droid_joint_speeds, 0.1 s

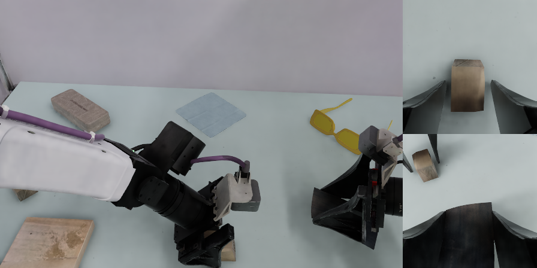R joints -6 95 41 6 -68 -45, 335 -188 89, 33 90 -28, 94 -35 -2, 61. L joints -38 111 63 -10 34 38, 287 -9 26, 2 -71 -70, -100 -6 4, 61. Camera -34 7 565, 75 3 -67, 5 -100 1

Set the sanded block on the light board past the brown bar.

[0.01, -0.01, -0.04, 0.08, 0.01, 0.07, 0.51, 0.00, 0.00, -0.01, -0.01, 0.01, 0.01, 0.29]
